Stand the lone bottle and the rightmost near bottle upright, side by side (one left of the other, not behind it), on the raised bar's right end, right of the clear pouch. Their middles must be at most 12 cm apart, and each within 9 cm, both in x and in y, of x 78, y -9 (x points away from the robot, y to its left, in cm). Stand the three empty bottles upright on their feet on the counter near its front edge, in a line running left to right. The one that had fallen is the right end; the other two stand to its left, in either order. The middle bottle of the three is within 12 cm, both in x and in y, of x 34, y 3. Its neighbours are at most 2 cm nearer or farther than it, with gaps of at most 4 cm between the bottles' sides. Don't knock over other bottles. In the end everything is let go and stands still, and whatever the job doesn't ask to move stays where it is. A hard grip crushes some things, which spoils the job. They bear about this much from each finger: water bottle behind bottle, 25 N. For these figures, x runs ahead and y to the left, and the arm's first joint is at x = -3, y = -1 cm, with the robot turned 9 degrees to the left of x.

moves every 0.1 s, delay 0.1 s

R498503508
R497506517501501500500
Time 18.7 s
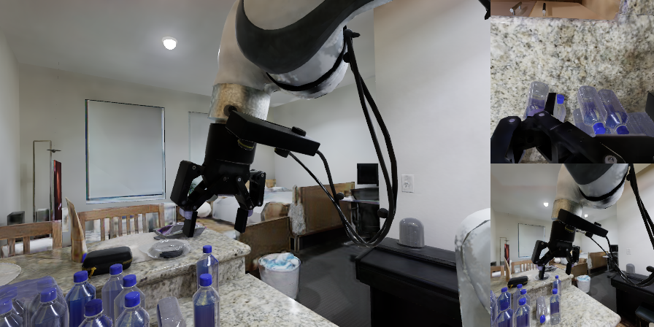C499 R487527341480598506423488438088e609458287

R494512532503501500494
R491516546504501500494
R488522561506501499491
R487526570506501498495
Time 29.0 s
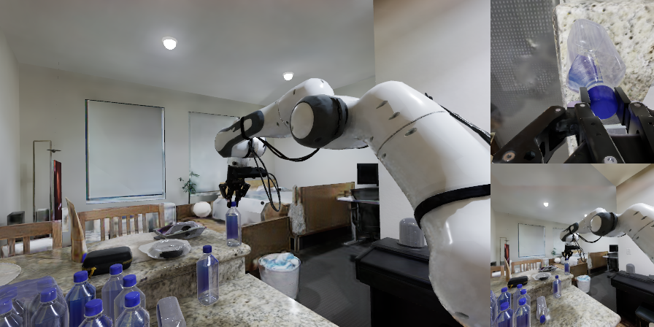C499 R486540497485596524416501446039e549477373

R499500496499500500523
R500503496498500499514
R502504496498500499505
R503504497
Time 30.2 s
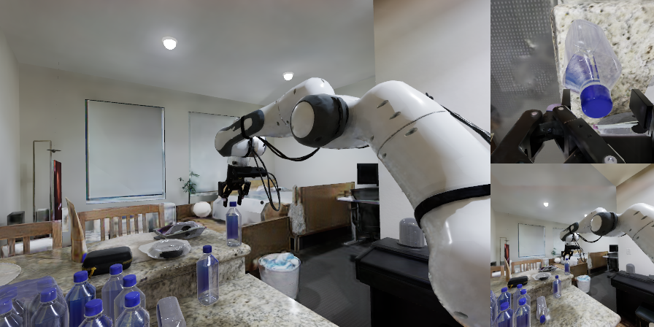C499 R486540496485596523416500446062e550477373

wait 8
R501490499
R502482497
R504468491
R507457485
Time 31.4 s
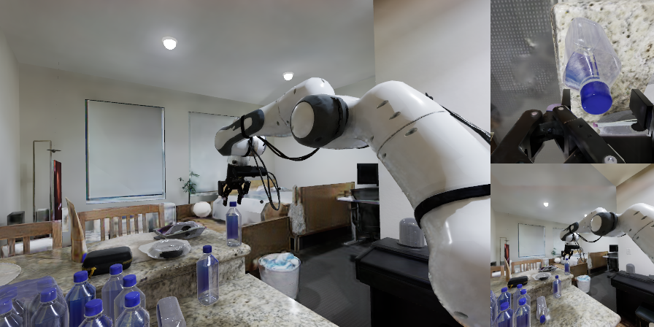C499 R486538496485596523416500446062e550476372

R500463466
R493474449500499499500
R484499433
R480521423499499498500
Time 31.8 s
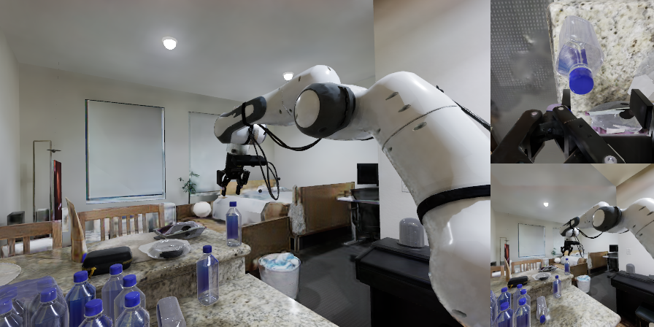C499 R483528488484596523417499444062e551470367

R478534420
R480540419501500499500
R484541421501500500500
R486539423
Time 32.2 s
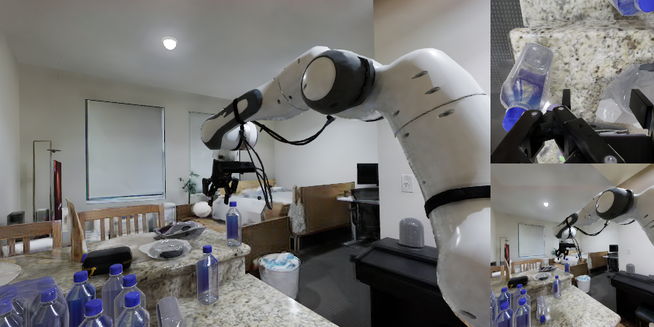C499 R472539468485597521419500442062e551463357

R492538433
R495538443502501501500
R501536459
R505534472503502501500
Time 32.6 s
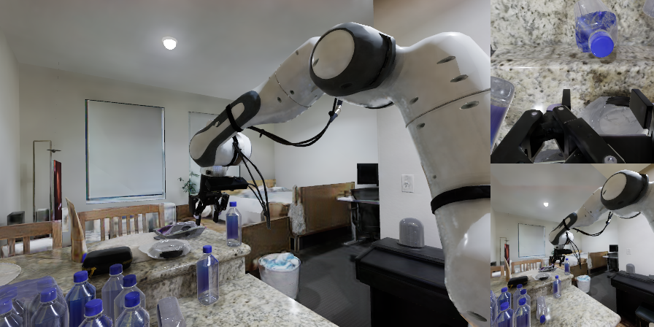C499 R465551451484597520420499440062e551459351

R508522484503502501500
R509510491503502501500
R507501494502503501500
R506496496502503501500
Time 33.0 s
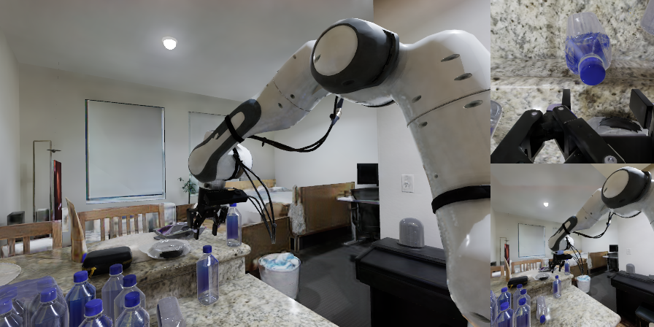C499 R466558448485597520420500440062e551458350

R506496496502503501500
R506496496502502501500
R506497496
R505498496
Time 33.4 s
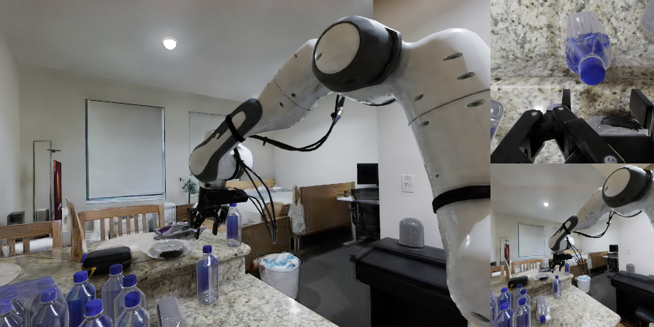C499 R466557448484596522419500441062e552458349

R504499498
R502500500
hold
R499501502
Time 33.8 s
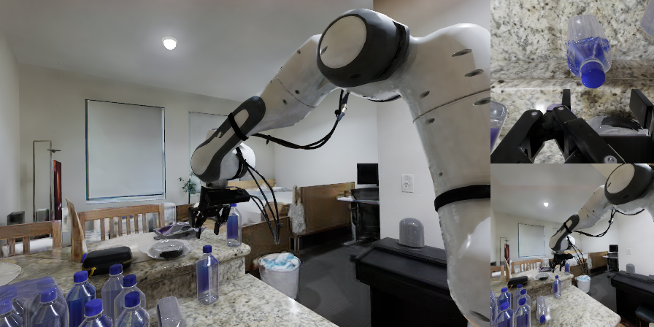C499 R468556447484596522419500442062e553457348

R499501502
R498501502
R498501502
R498501502
R498501502
R498501502
R498501502
R498501502
R498501502
R498501502
R498501502
R498500502
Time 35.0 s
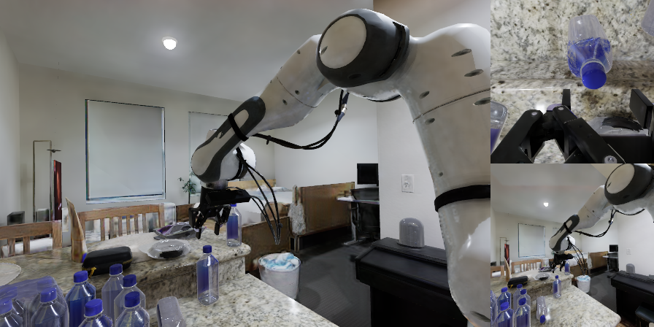C499 R468556447484596522419500442062e553457348

R499500502
R499499501
hold
hold
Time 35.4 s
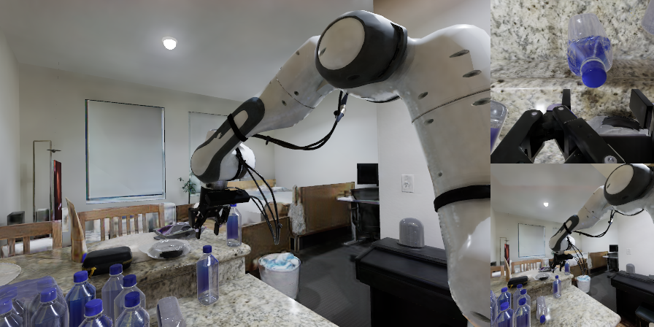C499 R467556447484596523419500442062e552457348

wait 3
R501509500
R500517500
R500526501
R500531502
R501534502
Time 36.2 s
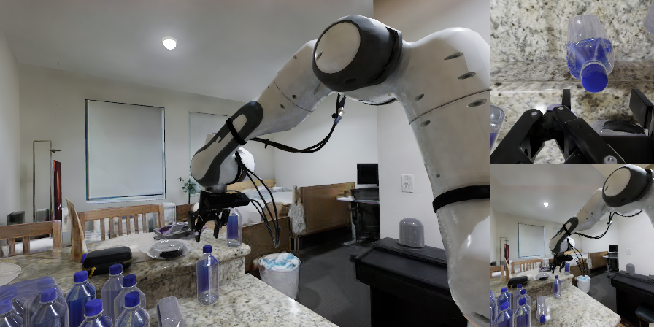C499 R467561448484596522419500442062e551459350

R502534502
R503524500
R503513499
R504504498
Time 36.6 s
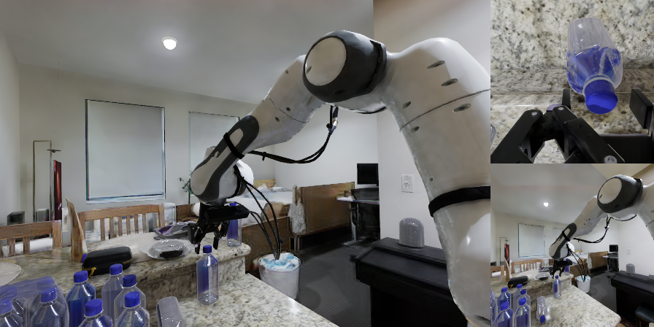C499 R466570449484596522419500442062e549461353

R504499498
R504498497501501500460
R504498497501501500460
R504499497501501500460
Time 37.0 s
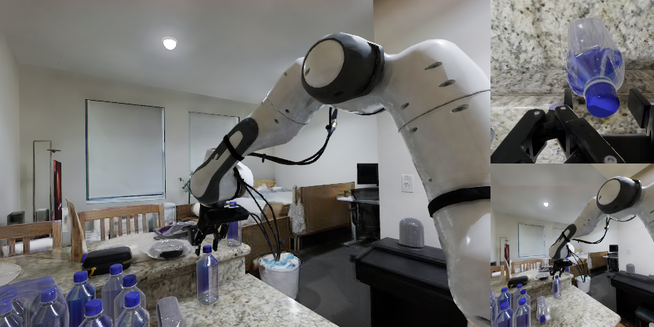C499 R466570449484596522419500441049e548461353

R504499496500501500460
R504498496500501500461
R504499496500501500469
R503499497500501500470
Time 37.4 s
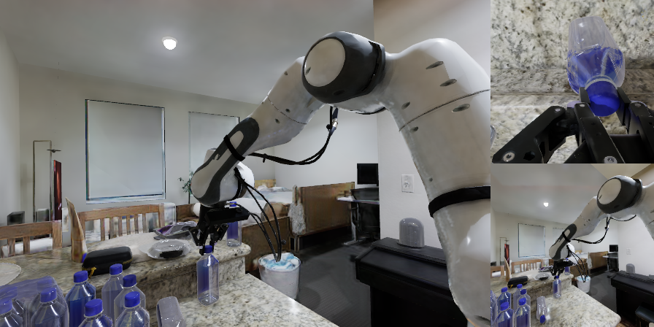C499 R467570449484596523419500442030e549461353

R502499497500500500470
R501499498
hold
hold
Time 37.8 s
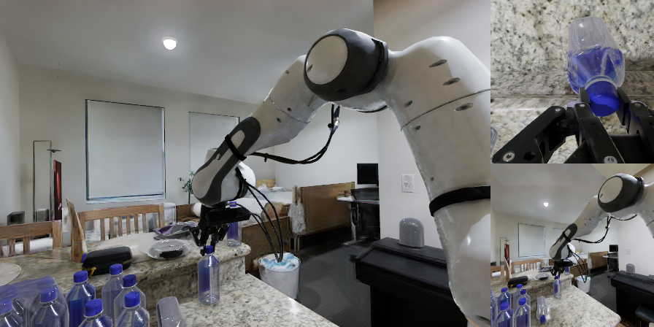C499 R467570448484596523418500442030e549460352

hold
R499488501
R499476500
R501454498
R503433496
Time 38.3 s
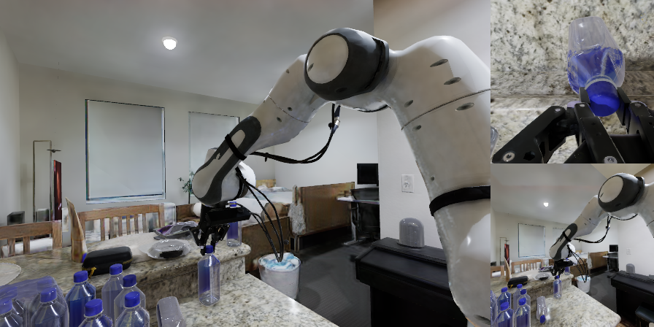C499 R468568448484596523418500442030e550459351

R503426495
R502426495
R499447497
R496468499
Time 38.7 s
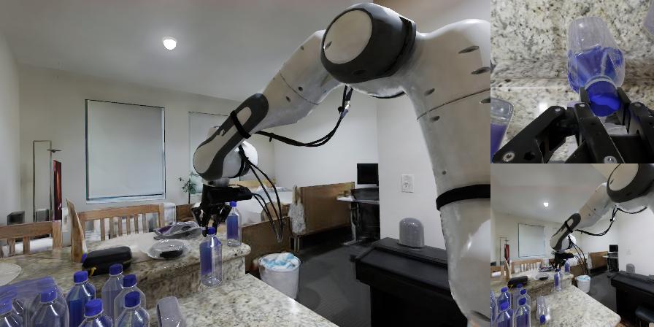C499 R470550446485596524418502443030e555455345

R494484501
R493492502
R492493503
R492493503
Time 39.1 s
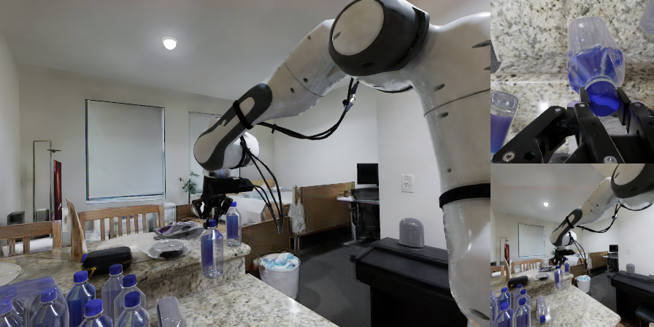C499 R471548445485596524418502443030e556454343

R491493504
R493496503
R495499503
R498502502
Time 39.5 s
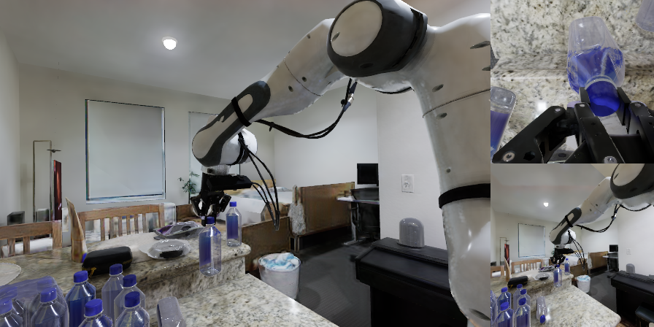C499 R469546446484596523419500442030e556454344

R500502501
R501501500
hold
R502499500
